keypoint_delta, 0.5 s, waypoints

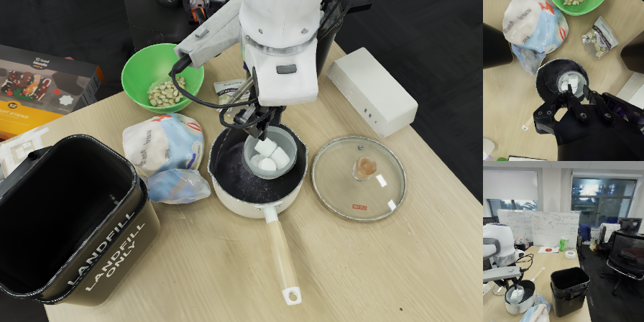R 42 508 320, 0 100 0, 63 0 77, 35. Camera 632, 0 89 45, 100 0 0

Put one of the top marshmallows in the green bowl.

R498564498498500498501499507
